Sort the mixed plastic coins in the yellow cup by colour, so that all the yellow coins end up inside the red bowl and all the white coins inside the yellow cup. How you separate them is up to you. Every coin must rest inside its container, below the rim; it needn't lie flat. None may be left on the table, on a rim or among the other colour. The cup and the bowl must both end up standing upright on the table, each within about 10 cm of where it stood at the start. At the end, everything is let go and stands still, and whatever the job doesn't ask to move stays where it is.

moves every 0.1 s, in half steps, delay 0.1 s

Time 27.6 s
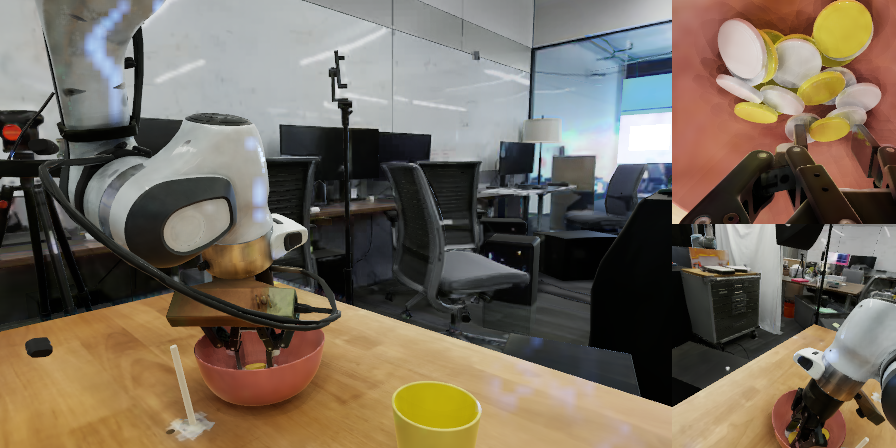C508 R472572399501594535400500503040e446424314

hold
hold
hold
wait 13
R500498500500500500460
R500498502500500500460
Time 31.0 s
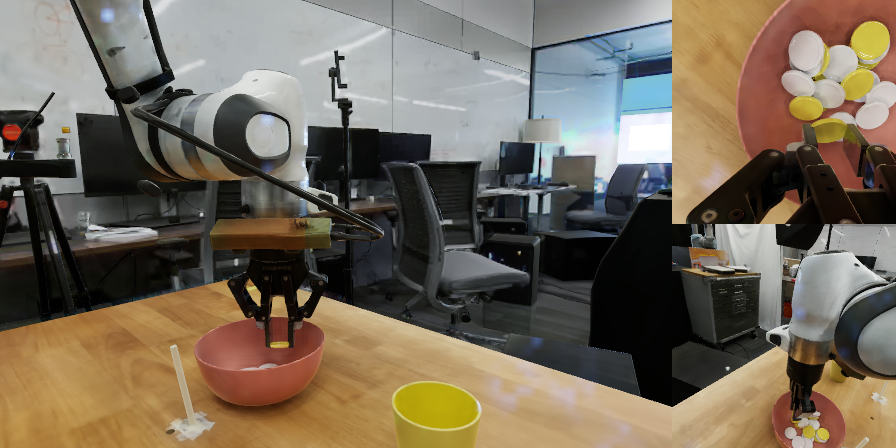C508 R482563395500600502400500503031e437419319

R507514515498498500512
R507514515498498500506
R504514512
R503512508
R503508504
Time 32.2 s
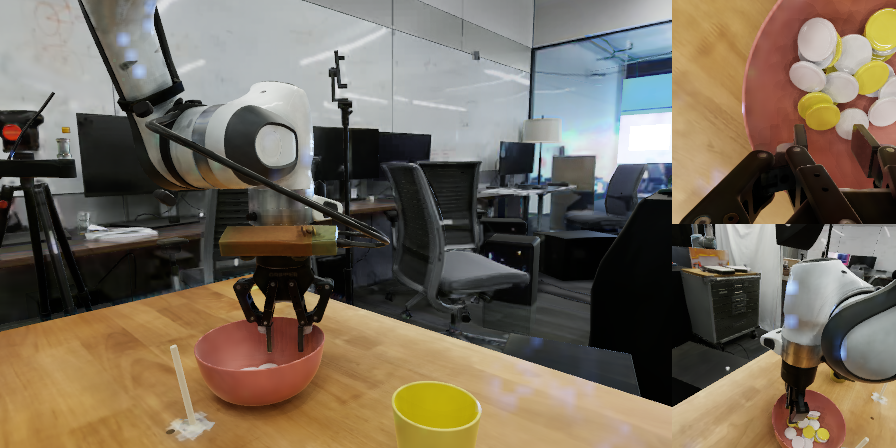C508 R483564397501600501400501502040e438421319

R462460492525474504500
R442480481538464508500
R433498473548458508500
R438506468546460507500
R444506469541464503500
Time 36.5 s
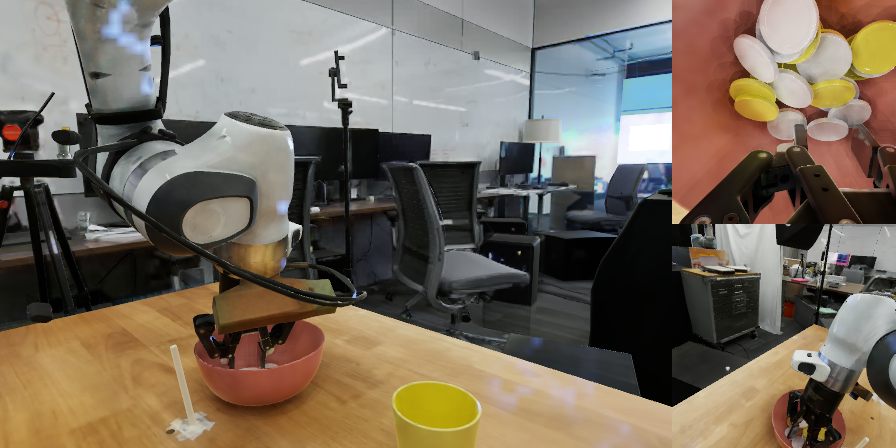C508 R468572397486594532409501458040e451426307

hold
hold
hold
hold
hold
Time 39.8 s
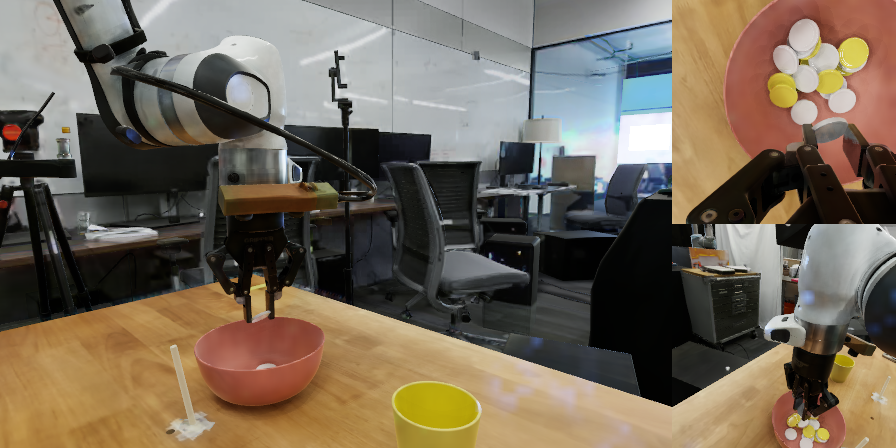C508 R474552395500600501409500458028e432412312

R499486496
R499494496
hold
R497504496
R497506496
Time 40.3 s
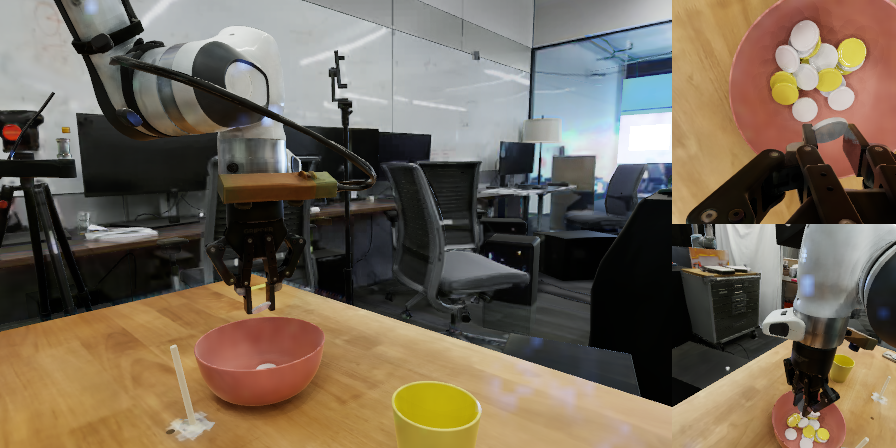C508 R475550394501600500409501458028e431412312

R498504498
R498504498
hold
hold
hold
hold
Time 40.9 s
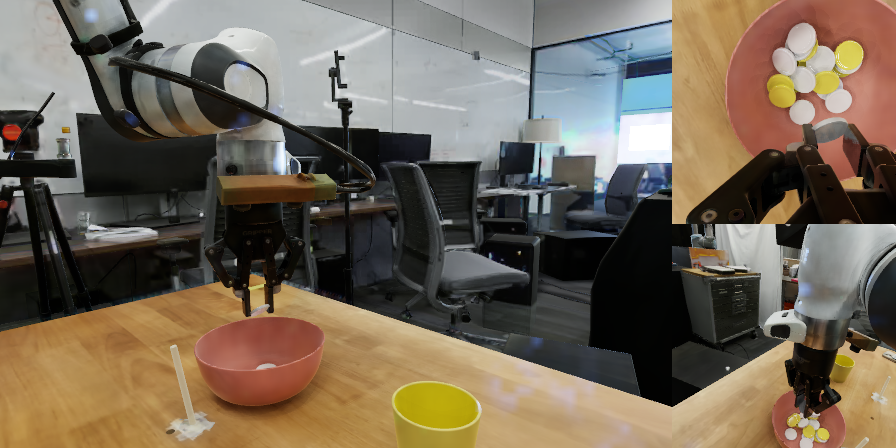C508 R475551393500600500409500458028e432411310

hold
R516498487502496500490
R532496470502492500490
R563494439502482502490
R587488411502472502490
R607484387502466502490
R615482375504464501490
R614480371504462501490
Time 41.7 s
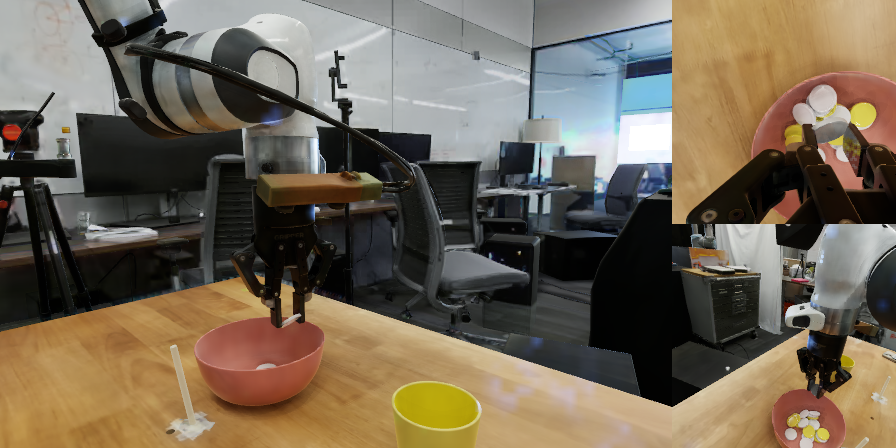C508 R491550378501600499416500445028e434411305

R611480374504460501490
R610482378504458501490
R608484381505458503490
R598494394503468504490
R592504408503478504490
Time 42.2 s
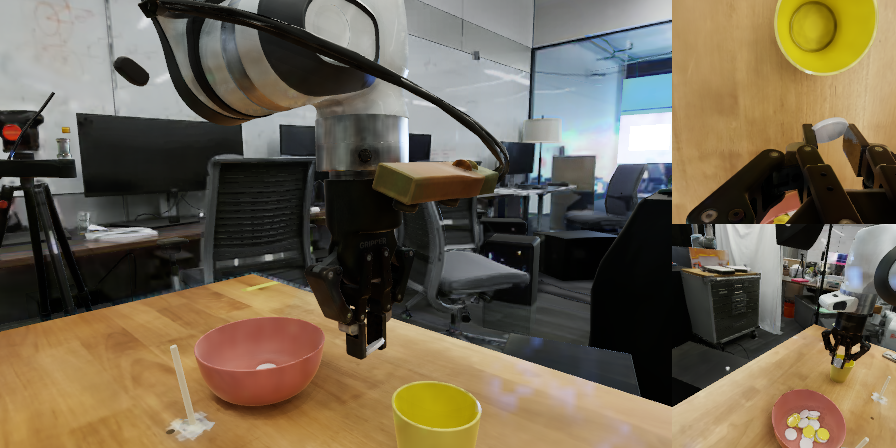C508 R513548352502600500431501428028e438410296

R570512436503488506490
R552518461503492506490
R530518487503494506490
R517514503503496506490
R510510511503496506490
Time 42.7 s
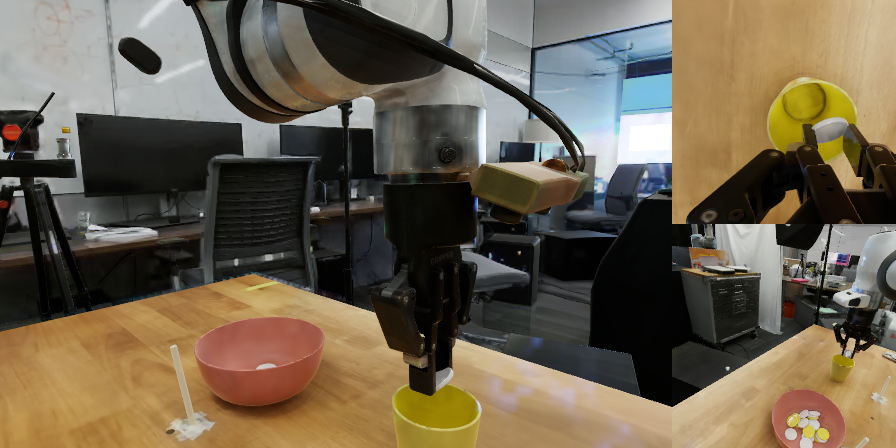C508 R522549341502600499434501425028e441411292

R508506511503496506490
R508504511503496506490
R506504509503498506490
R506504509
R503504508
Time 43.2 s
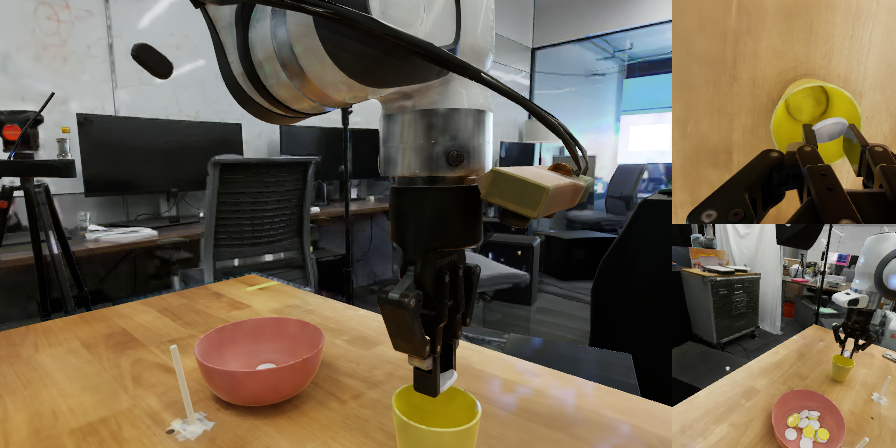C508 R523549342501600500435500424028e443412292

R501504506
hold
hold
hold
R497498496
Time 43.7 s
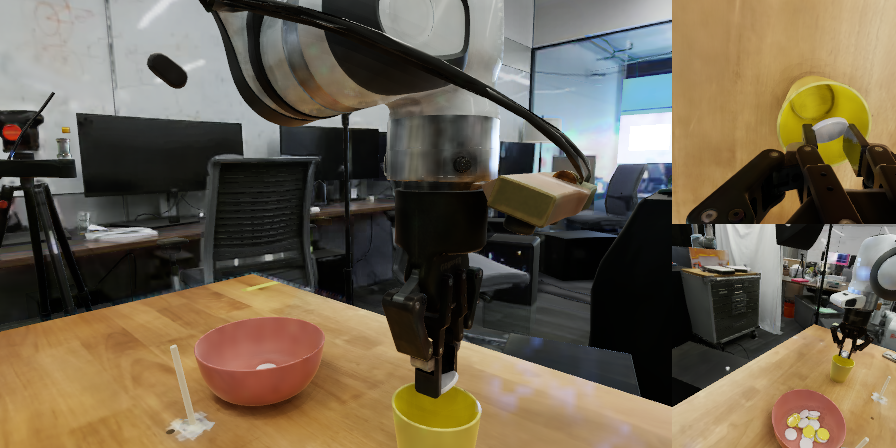C508 R523550343499600501435500424028e444413292

R497498496
R498498498
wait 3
R498498498
R498498498
R498498498
R498498498
R498498498
R498498498
R498498498
R500514498
R504530499
R504552499
R506572501
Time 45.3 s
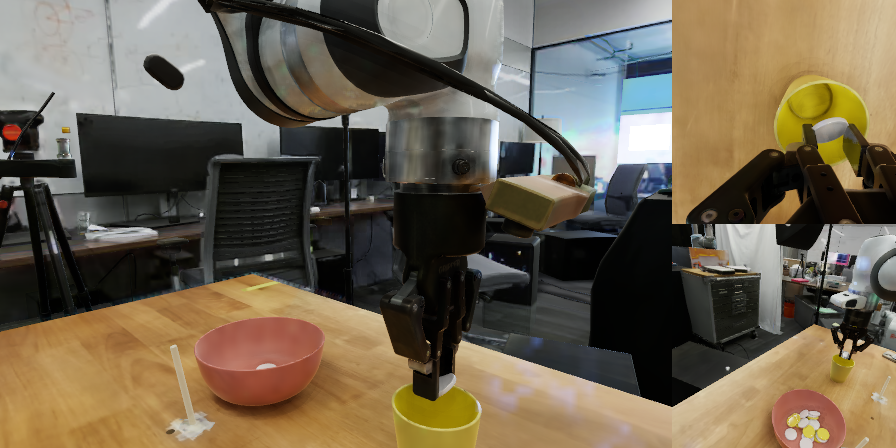C508 R522551343498600501435499424028e445414292

R510576500
R514572502
R517552503501500494490
R519534505499500492490
R521520507499500492514
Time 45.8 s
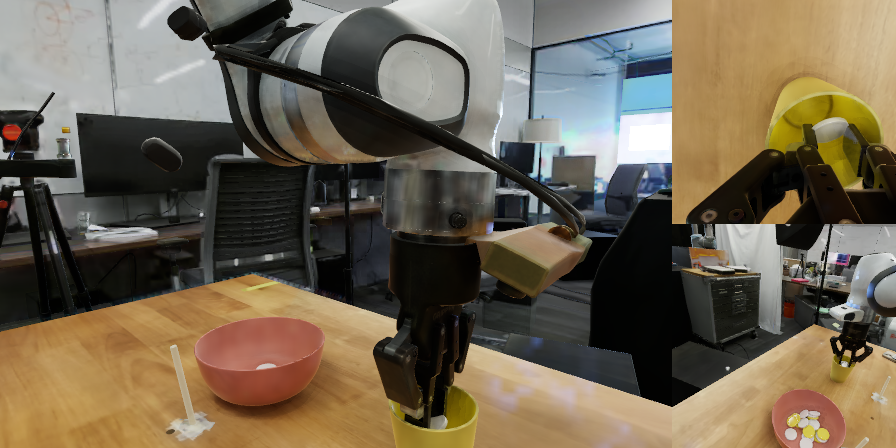C508 R520560342496600501435498424028e448417293

R521514507499500492506
R521512507499500492506
R521512505499500492500
R519512505499500494500
R513512504
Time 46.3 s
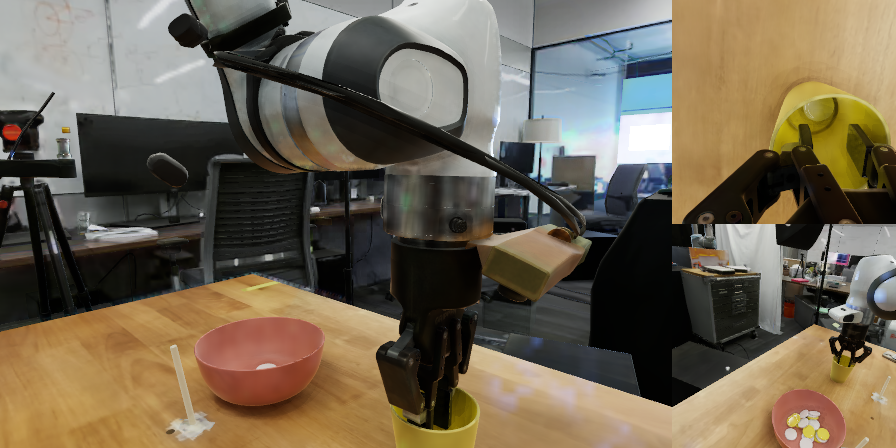C508 R522561342499600501435500424034e449418293

R509508503
R504504501
hold
hold
R491478495
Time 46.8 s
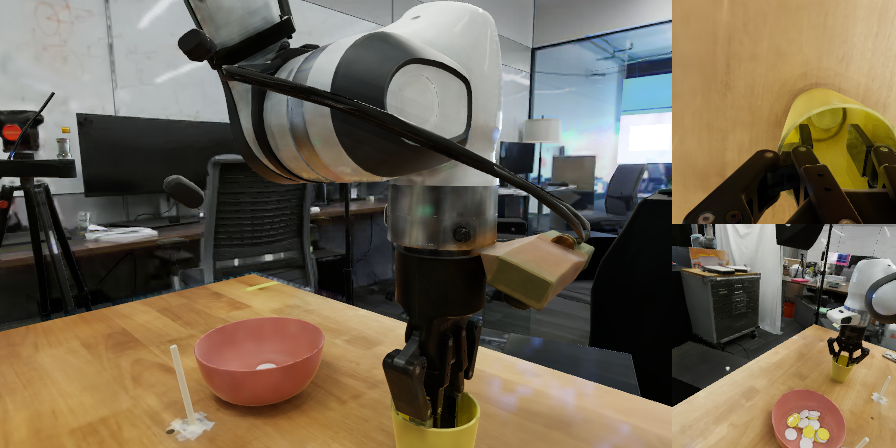C508 R523562343499600501435500424034e449418294

R480458491
R481416493
R479376493
R437390525501492506500
R395420554504482512500
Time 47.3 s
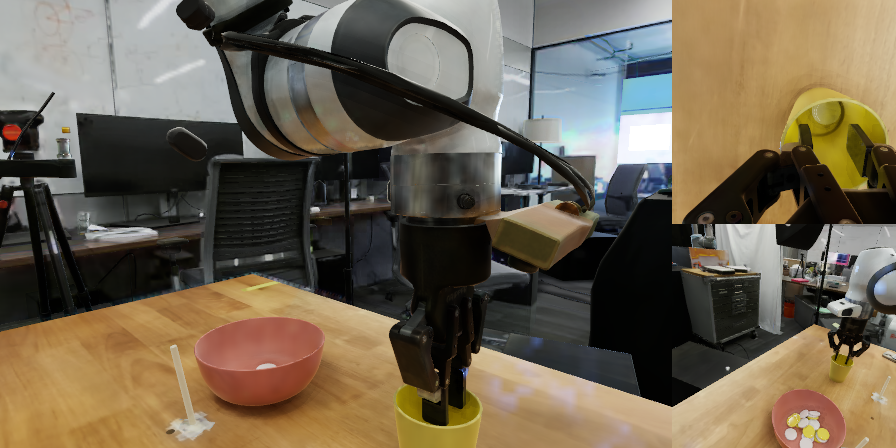C508 R525552344502600501435502424034e446415294

R357470579505472515500
R339508590505468517500
R337528592503466520500
R345532593505466517500
R354534595507466517500
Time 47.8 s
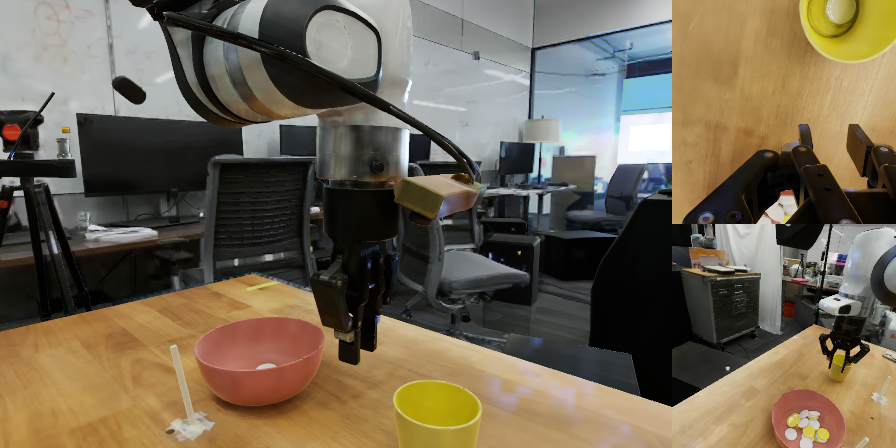C508 R501551363495600502450499414034e440411297

R360536598509468517500
R365538602511468516506
R367540603511468514506
R381540591508472513505
R396540580508478513500
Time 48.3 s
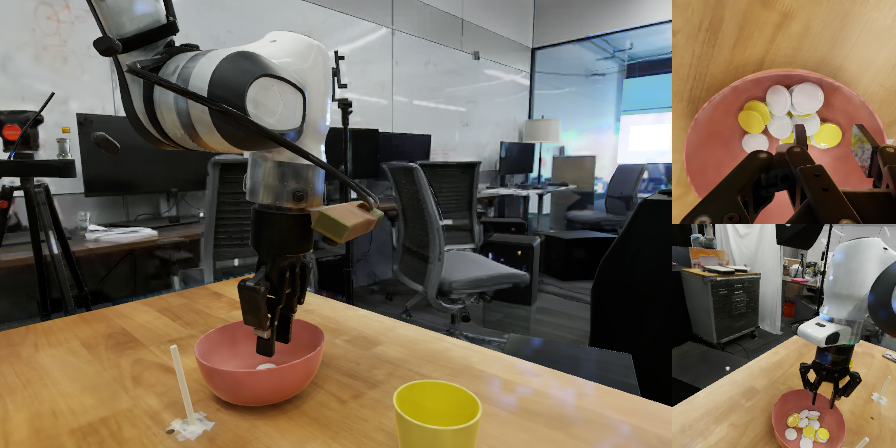C508 R476558382487599504467499406040e440414304

R424536557506486509500
R448530543505492507500
R472518525503496504500
R486508514
R495502507
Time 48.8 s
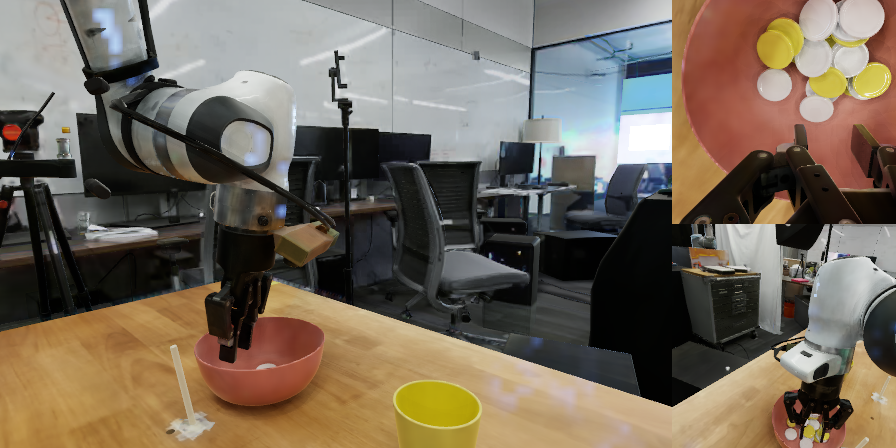C508 R466564390483598505473500404040e442418310

R499498504
hold
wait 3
R498514500496500503500
R498526500492498503500
R500536500490498504500
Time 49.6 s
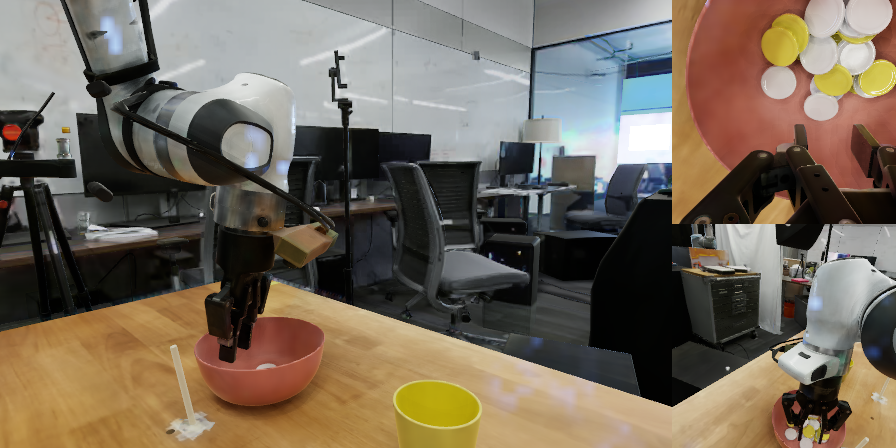C508 R465564390483598505473500404040e442419311

R500538498488498504500
R501534496488498504500
R503524495490500504500
R503518493490500504500
R501516492492500503500
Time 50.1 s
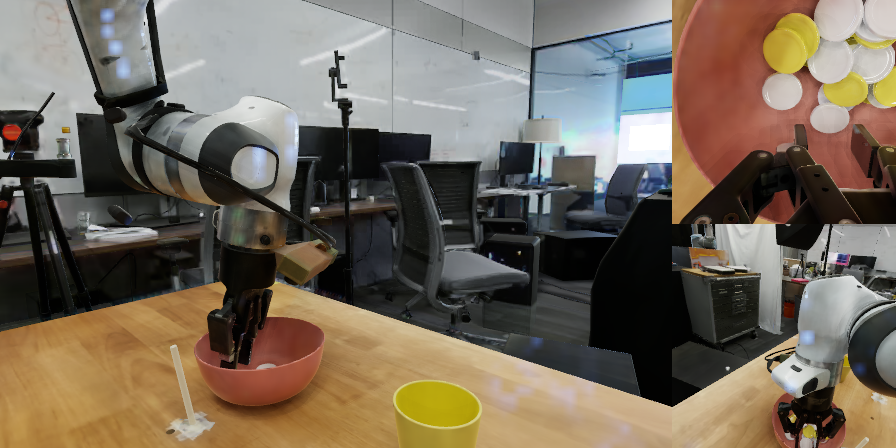C508 R465570391482598502474497403040e445423314

R499516492492500503500
R497518492494500503500
R499514492
R501508492
R501506492
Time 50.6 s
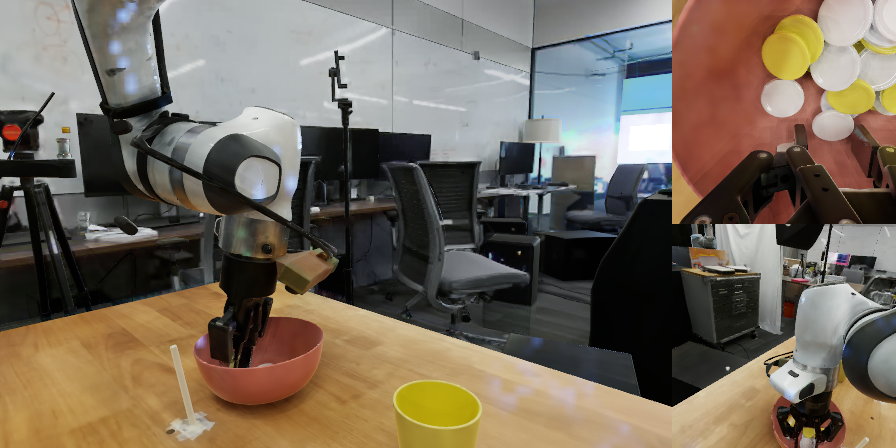C508 R465573391481598501474496404040e446424315

R499506492
R499504492
R499504492
R499504492
R497504492
R497504494
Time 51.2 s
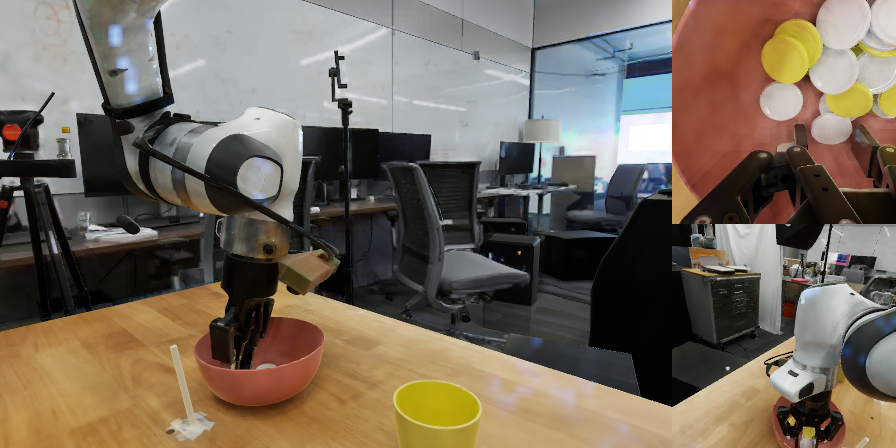C508 R465573391481598500474495404040e446425315

R497504496
R495502497
R496502499
R496502499
R496502499500498500460
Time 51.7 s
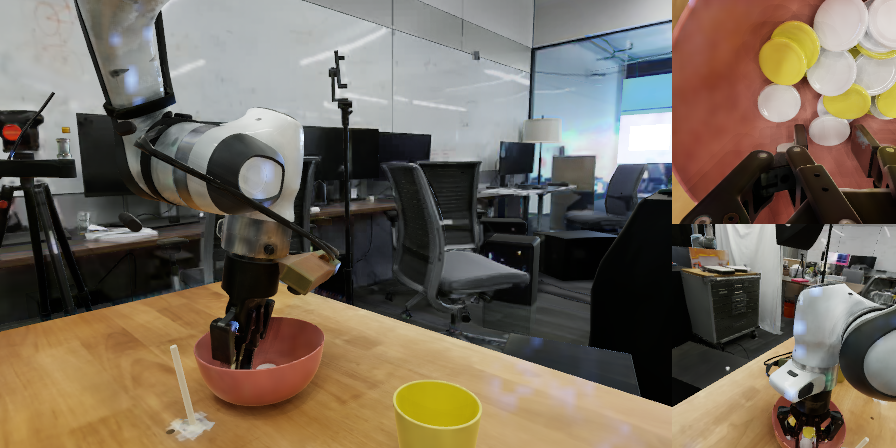C508 R465573390481598499474494404039e446425315

R496502499500498500460
R495502497500500500463
R497504494500500500472
R505480491500500500472
R510458486500500500472
R526428461501500492490
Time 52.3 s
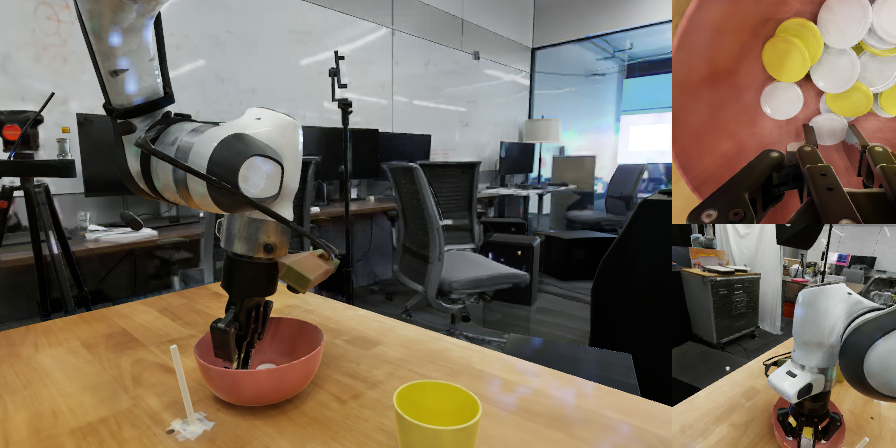C508 R465572390481598498474493404028e444422313

R542398438503500481490
R551380415504500475490
R552372396505500469490
R540386402505498471490
R530404414508496474490
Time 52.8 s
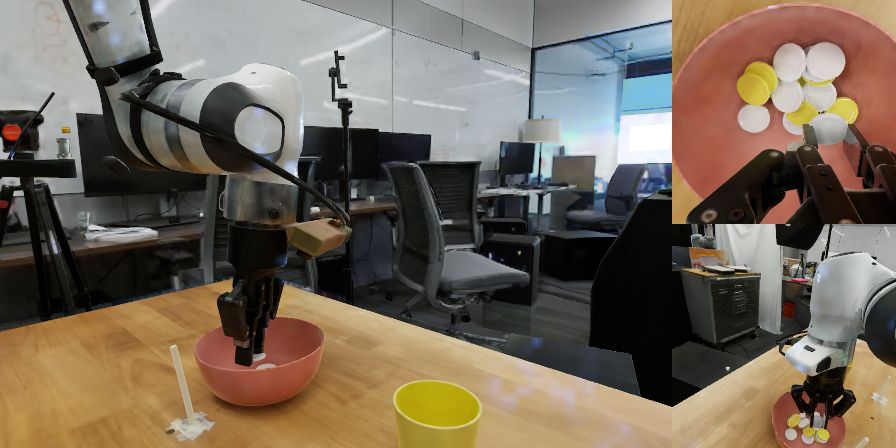C508 R474559380491600498472495404028e438414308

R516434440507496481490
R508458462508496487490
R503474481507496491490
R504482489507496493490
R507484493507496495490
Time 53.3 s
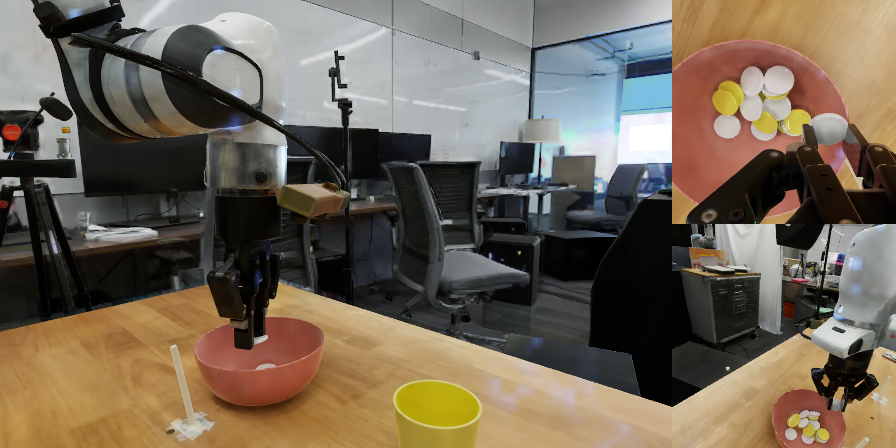C508 R475553373497600498472497404028e430407302

R509482494507496495490
R507484495505498495490
R503486495
R498490498
R496496501
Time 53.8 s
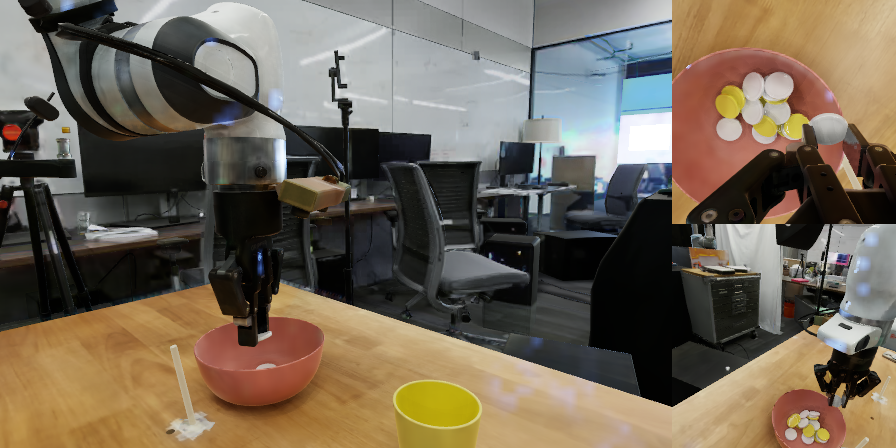C508 R476550372500600500473500404028e428406301

R496500503
R497502505
R499504504
R499504504
R501504504
R499504504
R501504504
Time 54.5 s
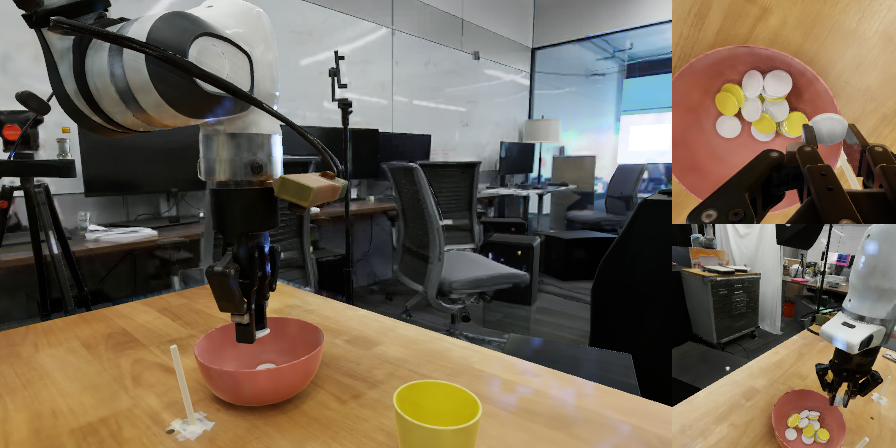C508 R476550372500600500473500404028e428405301

R501504504
R501504504
R501502504
R501502504
R503500504
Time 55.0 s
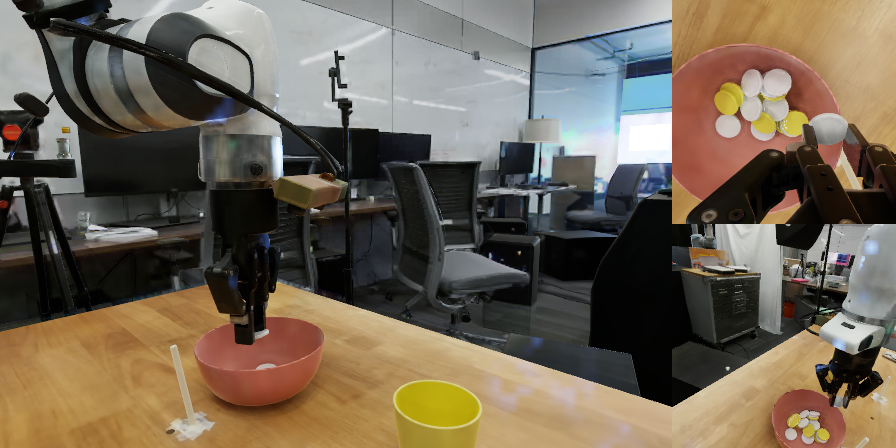C508 R476551372499600500473500404028e428405301

R503500504
R503500504
hold
hold
hold
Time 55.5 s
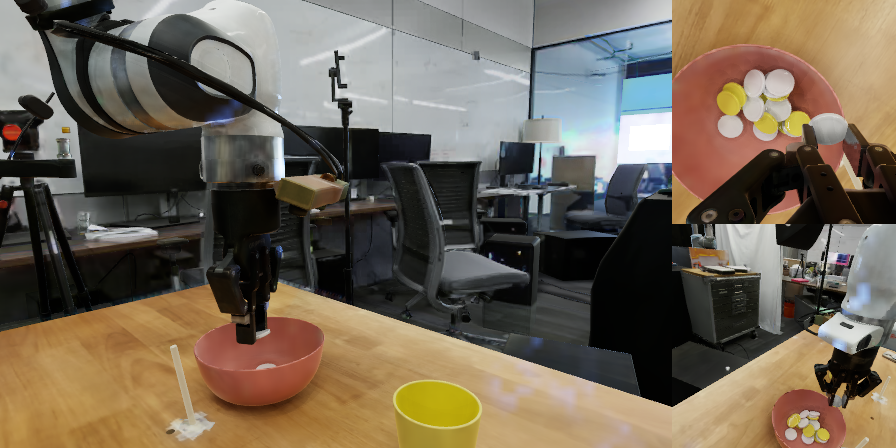C508 R476551373499600501473501404028e428406301

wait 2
R514498489500508500490
R531496479500516500490
R564492457500534500490
R591490440500548498490
R622486419498566498490
R641484408498578500490
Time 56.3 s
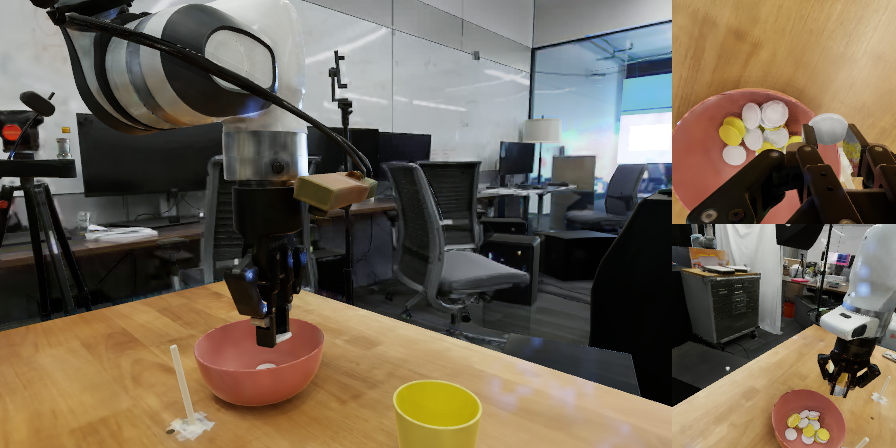C508 R488549366500600503455502411028e431406299

R646486405496582503490
R644490405496582503490
R630502418496564503490
R616514428496546503490
R588520447497528505490
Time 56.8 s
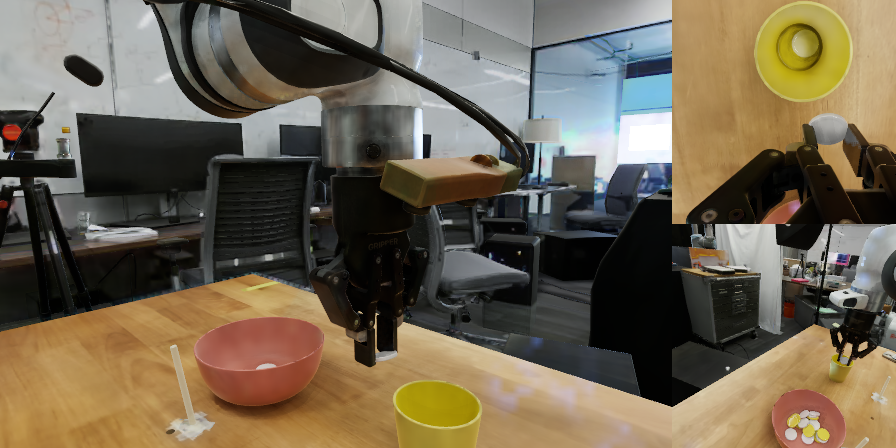C508 R517547347502600503421503439028e438409295

R566524461497516505490
R537518478497510505490
R516510489495504505490
R503502495495502505490
R499496496
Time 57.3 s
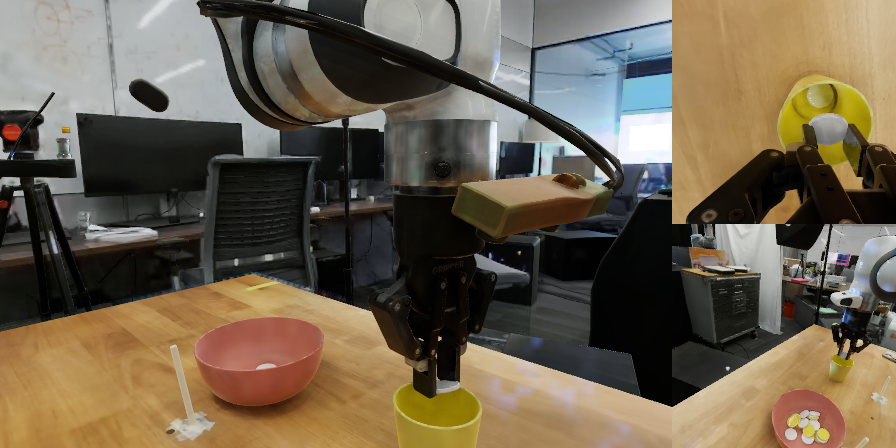C508 R524551344501600503418502443028e443413294

R499496496
R497496494
R497498496
R497498496
hold
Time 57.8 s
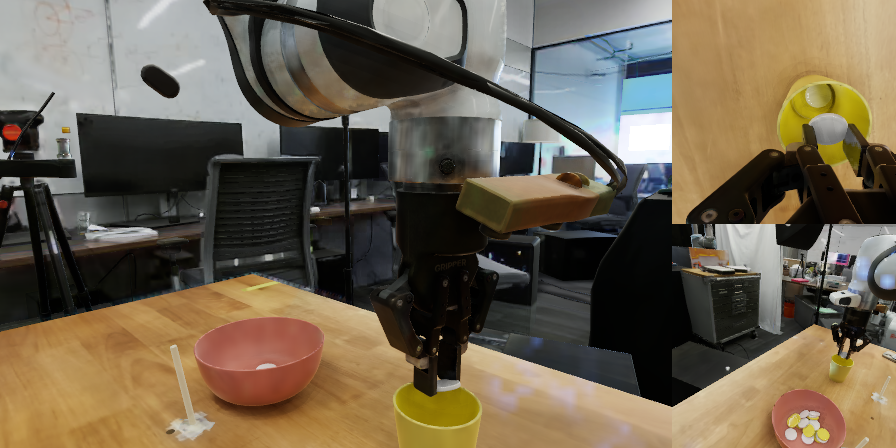C508 R523550344499600502418500443028e443413294

hold
hold
hold
hold
hold
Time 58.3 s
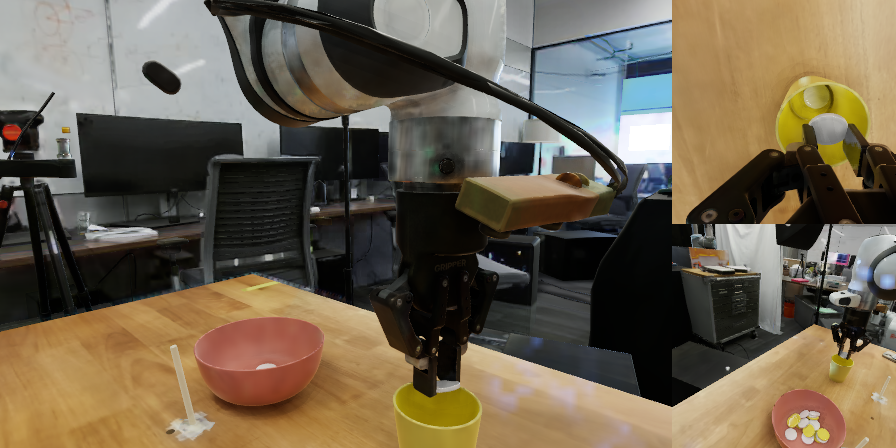C508 R523550343499600501418500443028e443413295

hold
R504514499
R506530501
R506552501
R506570501
R509570505
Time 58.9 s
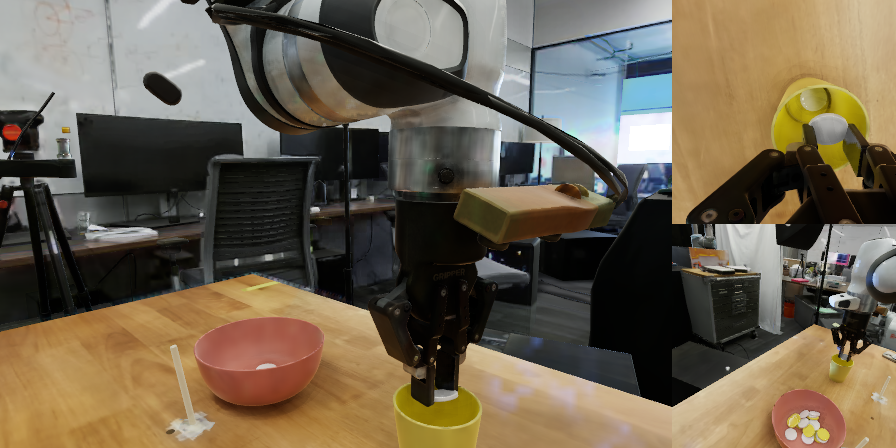C508 R522554343498600500417498444028e445415295

R511564506
R513542508503500493490
R513524508503500493490
R513510508503498493514
R513504506503498493506
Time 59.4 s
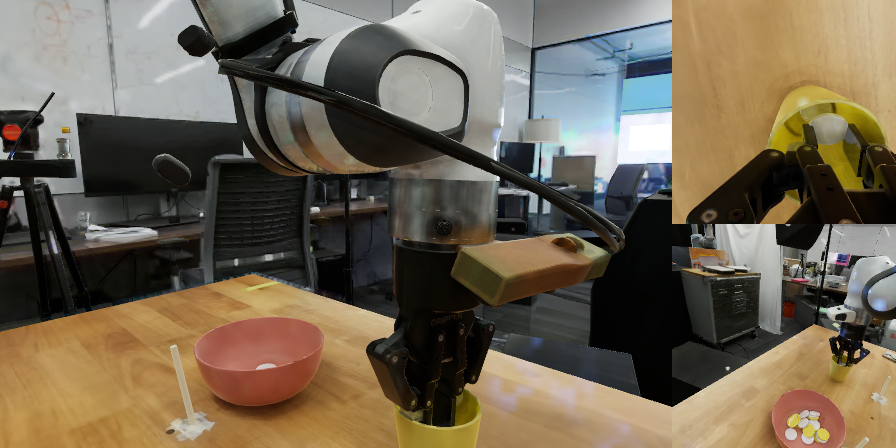C508 R522561343497600500417498444031e449418297

R513504506503498493506
R511506504503498493500
R507506503
R502508502
R500506500
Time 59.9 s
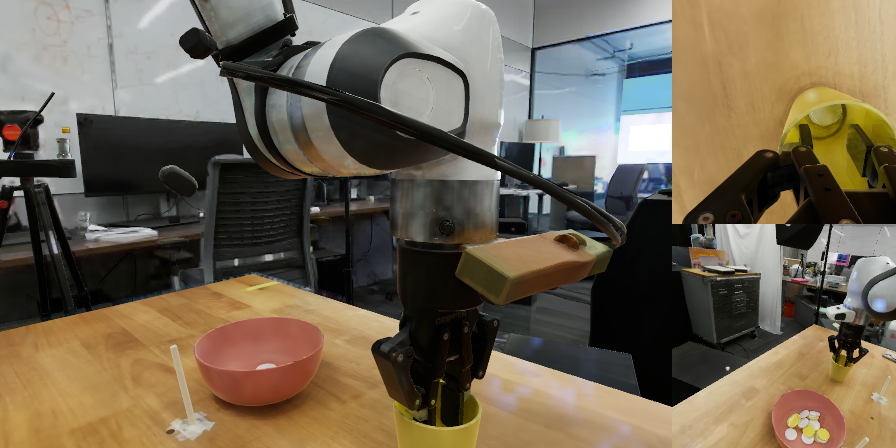C508 R524562344500600501418501443034e449418297

hold
hold
R498498498
R489476494
R480452489
R477406496
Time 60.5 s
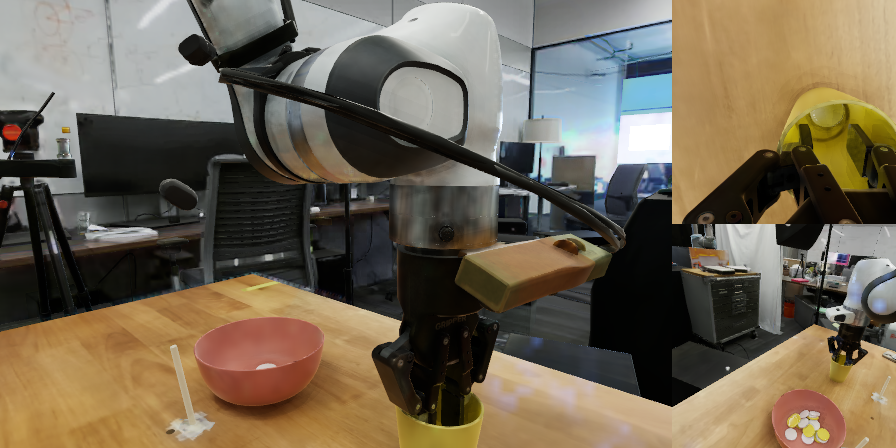C508 R524562344501600501418501443034e448417297

R476364502500502502500
R440392544504520501500
R407436584510538500500
R373492616514548502500
R362528634516552501500
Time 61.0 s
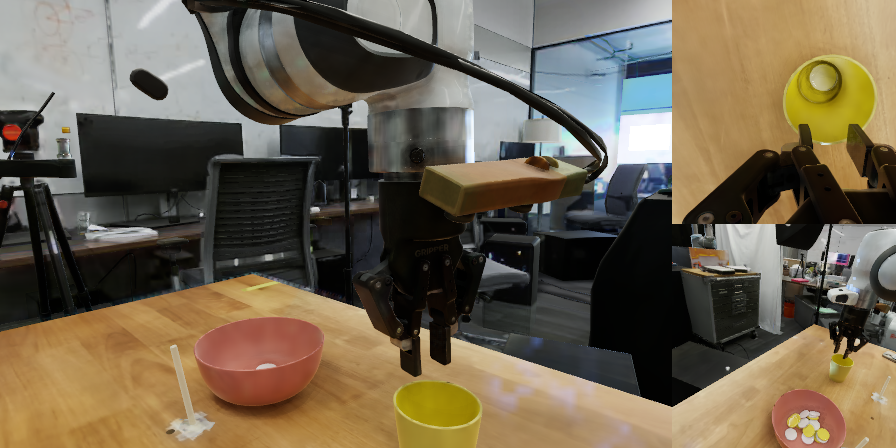C508 R517548353505600504411506455034e439411298

R365544640518554499500
R375546636518556497500
R384546633518558497505
R392548630517556495505
R410544614513550496500
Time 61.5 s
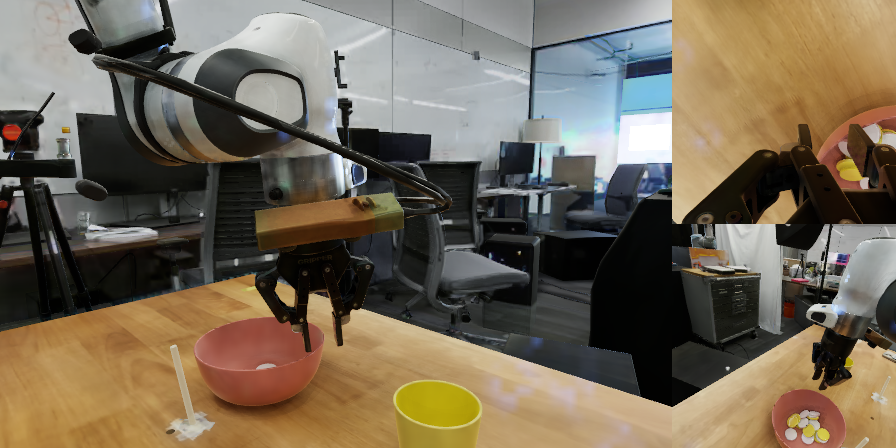C508 R491557383511598514401512492039e433412310

R423540600511544494500
R449530573508534497500
R468522554506526497500
R493514530504516497500
R509506515502508498500
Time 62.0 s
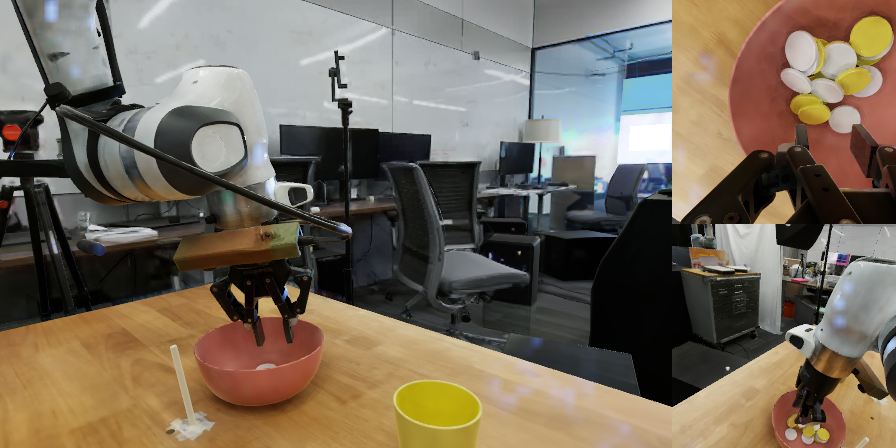C508 R480562395515597517401514510039e429415320

R515504506
R515502504
R511502504
R509502505
R507504505
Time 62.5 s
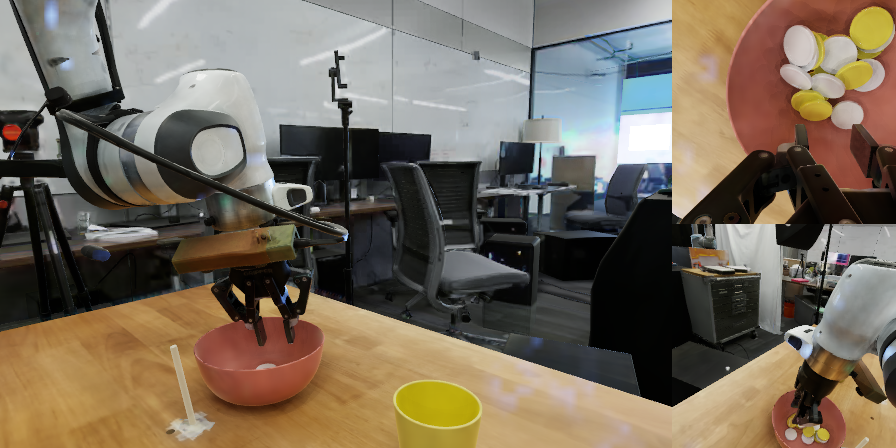C508 R481562396516597517402514512039e428416321

R505504503
hold
hold
hold
hold
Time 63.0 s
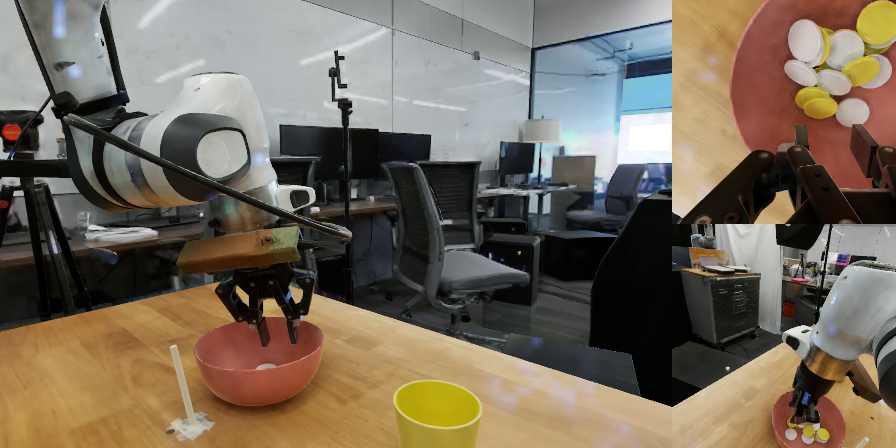C508 R482562397516597517402515512039e429416321

R497498496
R497498496
R497498496
R497498496
hold
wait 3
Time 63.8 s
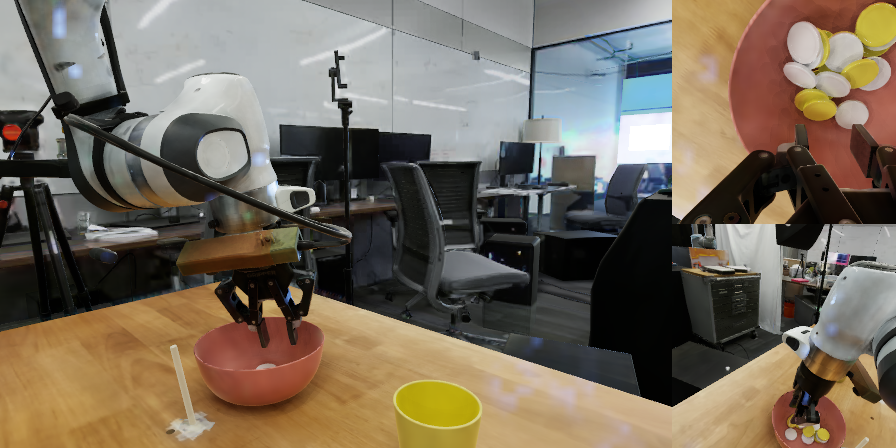C508 R482562396516597517402514512039e429416321

R500496500
R500496500
R500496500
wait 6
R502516498
R504530497
R504540497
R504546499
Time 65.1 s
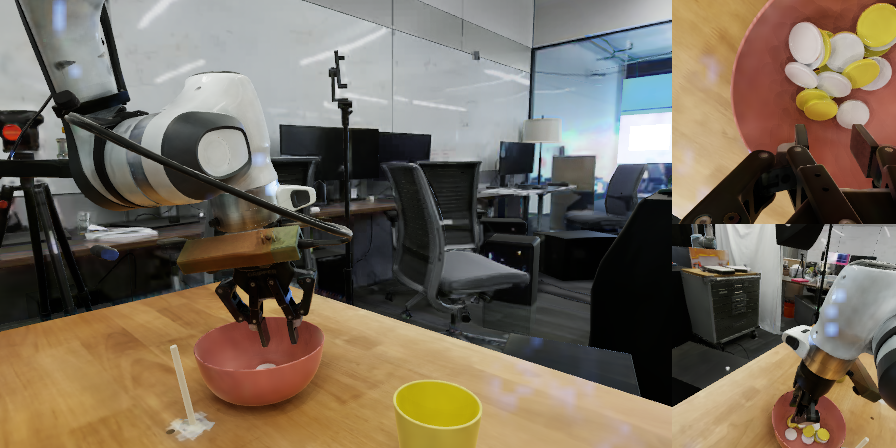C508 R482563395516597516402514512039e429417322

R505544505
R508536511
R511532516
R512532520
R512534520
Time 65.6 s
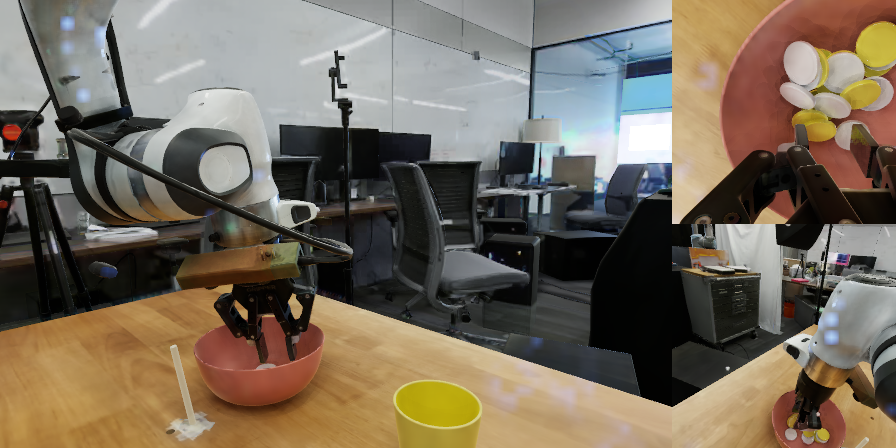C508 R481568394515598514402514512039e430419324

R512534520
R512530520
R511524518
R509518517506500497500
R509516517506500497500
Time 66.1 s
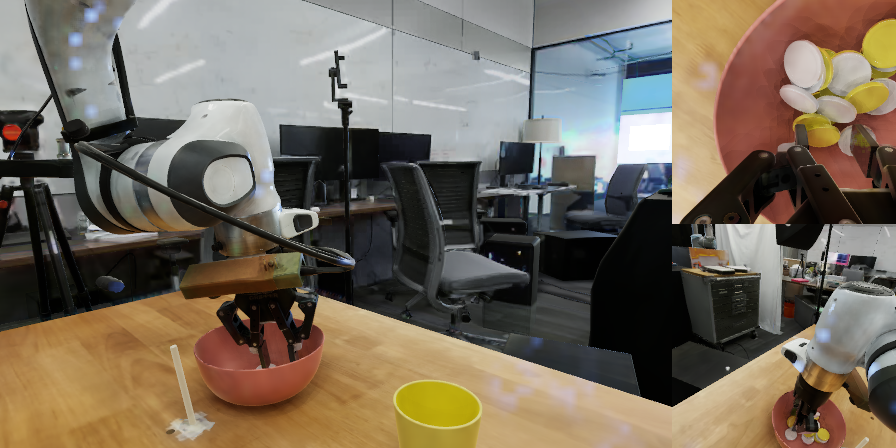C508 R482570395515598514402514512039e431421325

R509514515506500497500
R506514513
R505512507
R503506504
hold
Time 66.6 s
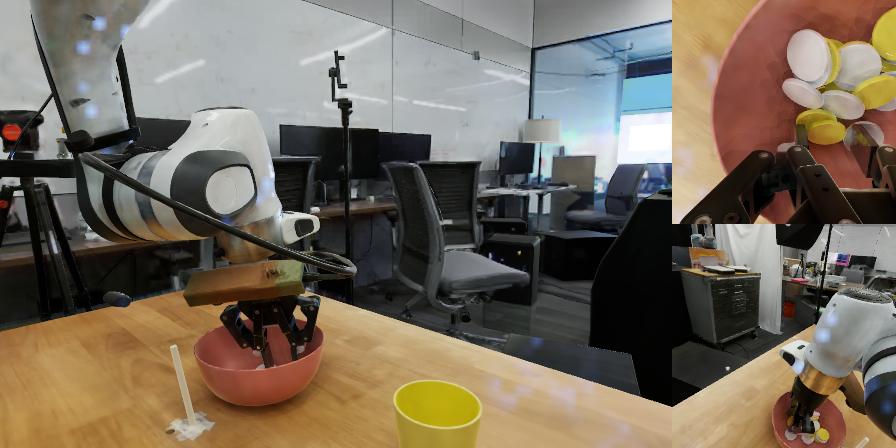C508 R483572396516597516402515512039e432422326

hold
hold
hold
R500502500500500500461
R500502500500500500461
R500502500500500500463
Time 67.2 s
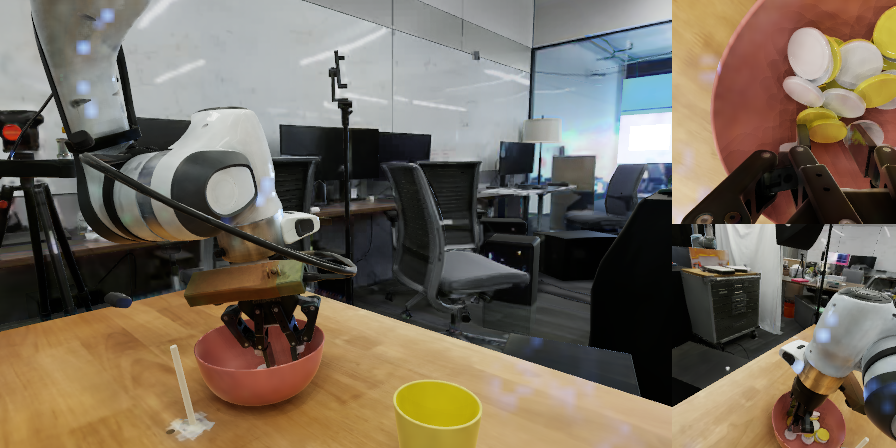C508 R483572397517597517402515512028e432422327

R499504496498500500472
R493480493498500500472
R488460490498500500472
R462442490489500510490
R435428488479500520490
R419430489472498527490
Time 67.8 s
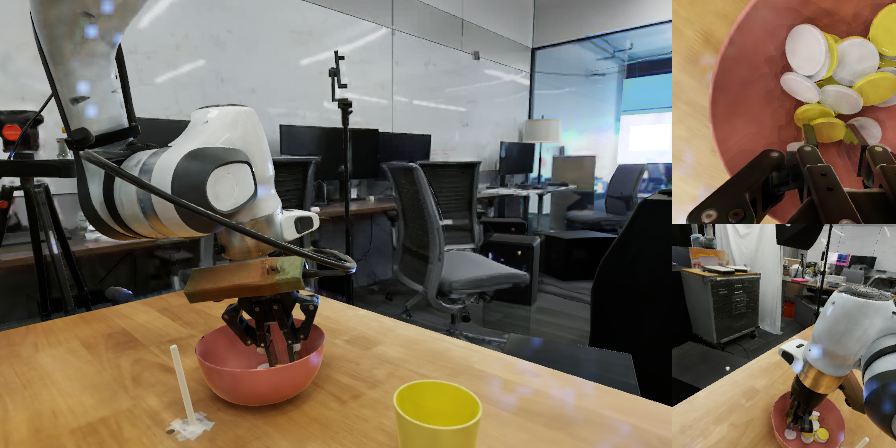C508 R479569396513599511401512511028e431421326

R418438493471498531490
R436468494480500524490
R456498493489500518490
R472506490494500511490
R480506491498500511490
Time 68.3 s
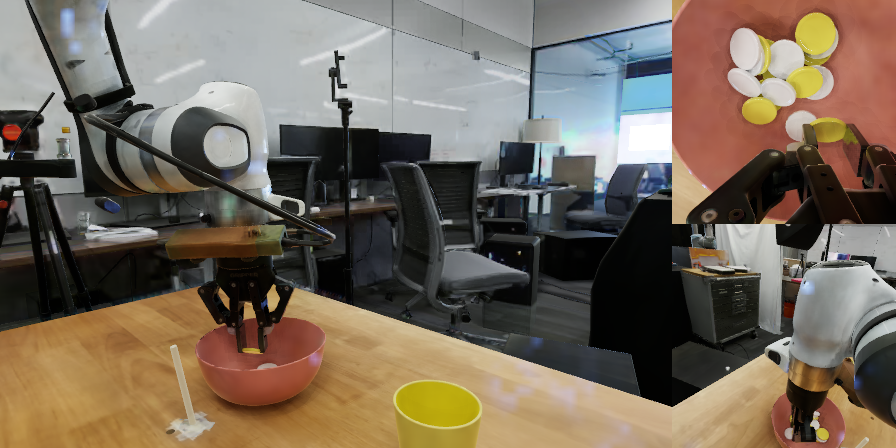C508 R471567396504600501401504510028e428418324

R485498494497500509514
R488488498499500508512
R488484502501500508512
R488484502501500506506
R490484500499498506500
